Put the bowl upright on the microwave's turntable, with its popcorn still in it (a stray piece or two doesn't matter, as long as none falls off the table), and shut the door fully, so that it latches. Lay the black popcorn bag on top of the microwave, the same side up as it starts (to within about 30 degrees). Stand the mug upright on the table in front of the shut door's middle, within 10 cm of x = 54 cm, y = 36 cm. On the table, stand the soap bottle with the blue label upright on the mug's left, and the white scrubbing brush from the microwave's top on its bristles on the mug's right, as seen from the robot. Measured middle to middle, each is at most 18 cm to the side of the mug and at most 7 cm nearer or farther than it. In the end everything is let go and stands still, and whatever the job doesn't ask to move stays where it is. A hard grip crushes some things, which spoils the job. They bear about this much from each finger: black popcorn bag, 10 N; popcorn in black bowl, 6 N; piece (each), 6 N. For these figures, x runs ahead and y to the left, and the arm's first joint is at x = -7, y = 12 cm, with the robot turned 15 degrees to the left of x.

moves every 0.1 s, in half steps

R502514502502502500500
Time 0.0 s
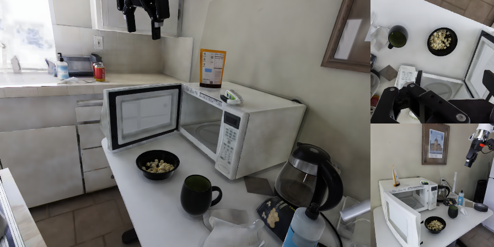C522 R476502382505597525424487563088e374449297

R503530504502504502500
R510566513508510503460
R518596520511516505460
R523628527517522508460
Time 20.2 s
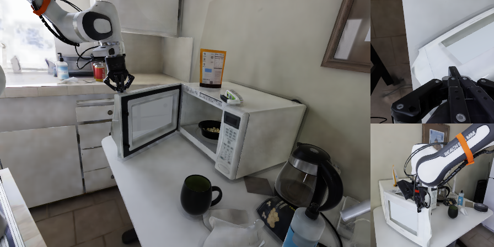C522 R442563458515599505587484547000e379450360

R617522384516490488500
R619526402515490490500
R625526417514490488500
R637524435514488484500
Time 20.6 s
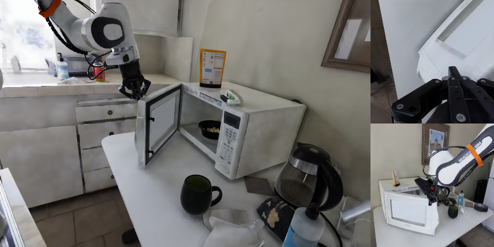C522 R463565442522597511586475545000e388446352

R650518448515488480500
R654514465513488479500
R607510481510488485500
R608504491510488485500
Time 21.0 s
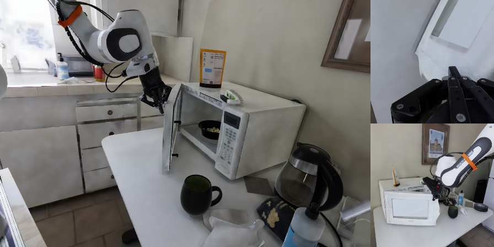C522 R486567435530594516583466544000e396447354

R610502504510490483500
R628504510510490483500
R635506513508492481500
R639508517505494478500
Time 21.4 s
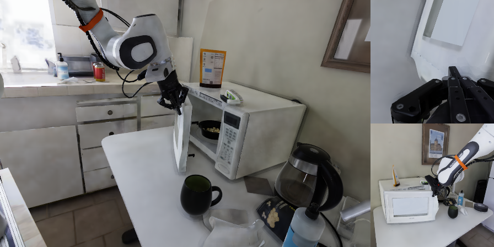C522 R504566435535591523580458542000e404449359

R630510524503494478500
R621512531503494478500
R610514536502494480500
R602514535502494482500
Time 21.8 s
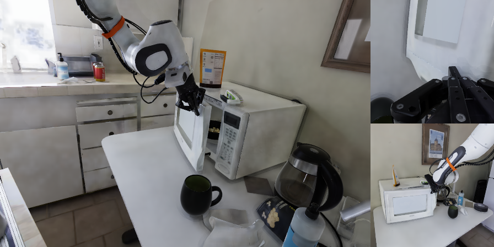C522 R521567438542587526577451541000e411455366

R592514536502494484500
R584512535502494484500
R574510535502494484500
R564510532500494486500
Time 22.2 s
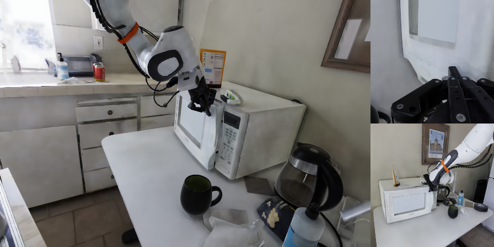C522 R532567441545585528575447540000e418460371

R553508529500494488500
R549506528500494488500
R547502526500494488500
R545500524500494488500
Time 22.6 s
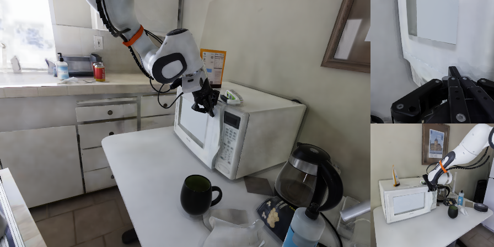C522 R535568443546584529574446540000e420462373

R538500521500496488500
R532500518497496490500
R526500517497496490500
R522500515497496490500
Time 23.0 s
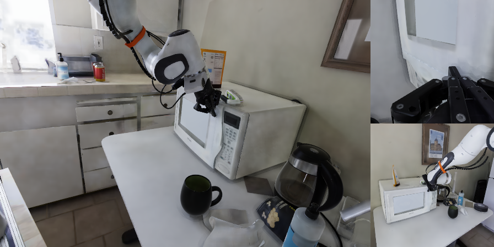C522 R537568444546584529574446539000e421463374

R521500513497496490500
R521498513499496490500
R519498510499496492500
R513498506499496494500
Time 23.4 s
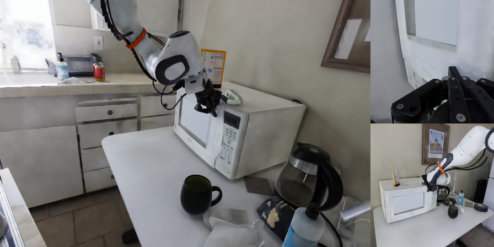C522 R538569445547583529573445540000e421464374

R513496506499498494500
R513496506499498494500
R513496506499498494500
R513496506499498494500
R513496506499498494500
R513496506499498494500
R513496506499498494500
R513496506499498494500
R513496506499498494500
R498492498499498494500
R483488488499498494500
R453466472498502500500
R423446456495506505500
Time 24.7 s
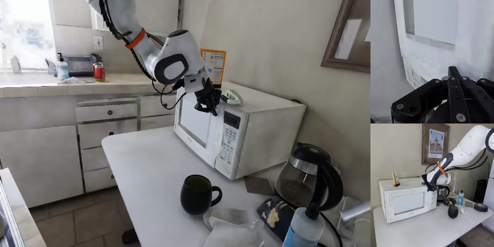C522 R538566444549582528572443541000e419463374

R405412450494512519500
R392392448492518531500
R422386464491522539532
R455392476489524541532
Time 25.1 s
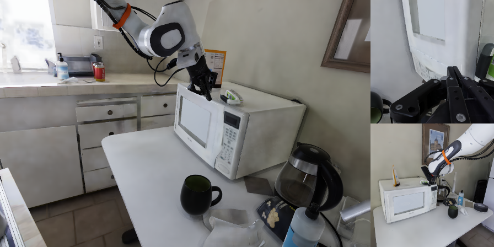C522 R529549442542588521580453537008e409456370

R510412501487524537529
R554428519484526532519
R575462530483524524510
R584496539483522520500
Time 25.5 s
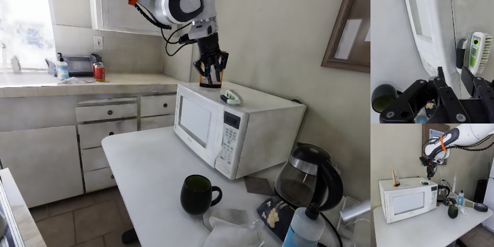C522 R534534445529595515590468530033e414459371

R568530535484516512500
R551548527487512508500
R529542514491510505500
R511524505495508505500
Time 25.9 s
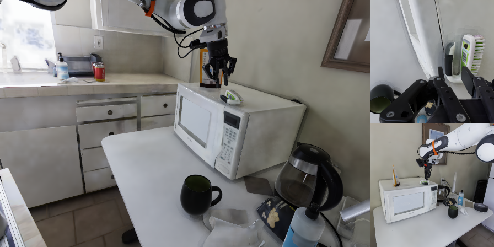C522 R542539450527596508592472528033e423470380

R502508496497506506500
R497498492499506506500
R493498489501506506500
R493502489501506506500
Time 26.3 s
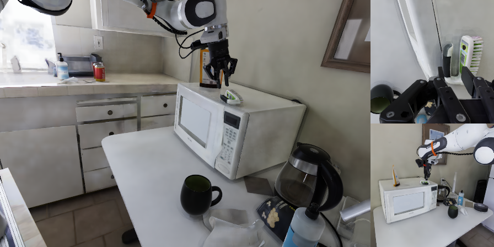C522 R543539450527596507592472527033e424471381

R493504489501504506500
R493502493
R493500495
R492498499
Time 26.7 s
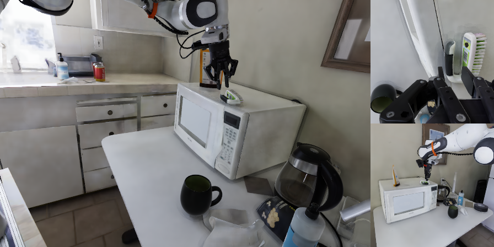C522 R543540449525597507593474526033e425472380

R494496499
R494496499
R496498498
hold
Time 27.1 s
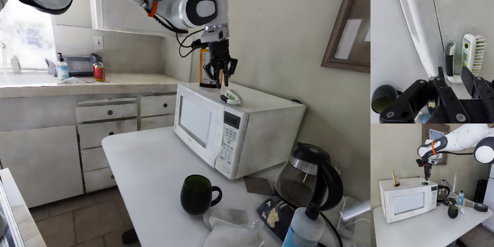C522 R542539450525597508593474526033e424471380

R499502496
R499504496
R499504496
hold
hold
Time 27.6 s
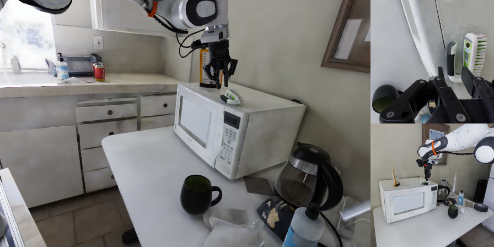C522 R542540449524597507593475526033e424471380

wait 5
R510506501
R518514502
R530528504498496498500
R540542505498494498500
R540552505499492496500
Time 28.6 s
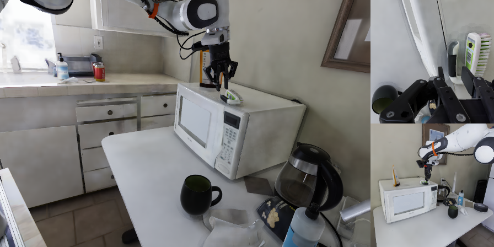C522 R543543448523597508593476527033e425472380

R537558509499492496500
R529554512499494496500
R523550511
R519538510
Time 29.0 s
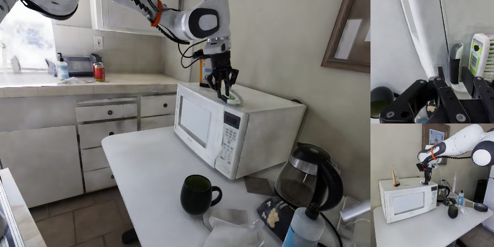C522 R545549449524597507593475529033e427474381

R517530508
R517520506
R515514506
R515512506
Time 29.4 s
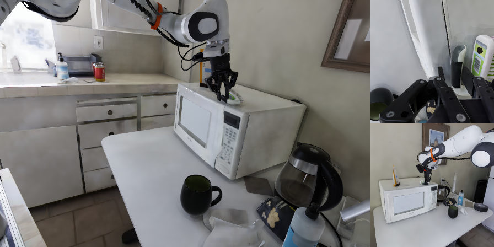C522 R545551449524597507592475529033e427475382

R515510506
R515510506
R516510504
R516510504
R512508503
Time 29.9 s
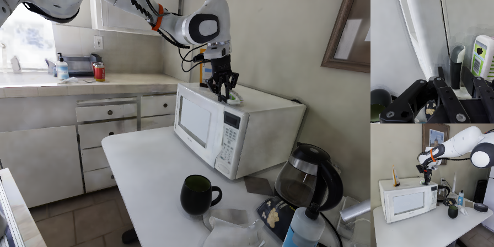C522 R546553449524597508592475529033e428476382

R509502505
R505498505
R503498504
R504498502
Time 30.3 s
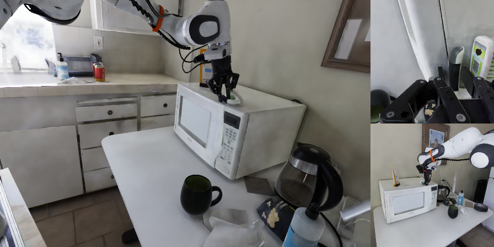C522 R547553450525597508592474530033e428476382

hold
hold
hold
hold
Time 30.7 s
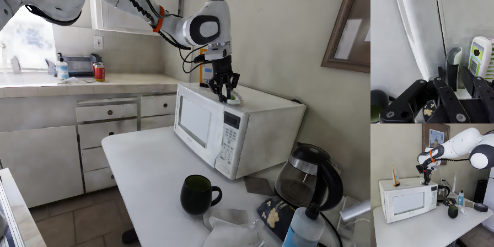C522 R547553450525596508592474530033e428477382

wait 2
R496498498
R496500498
R496500498
R496500498500500502468
R496498498500500502468
R498498498500500500471
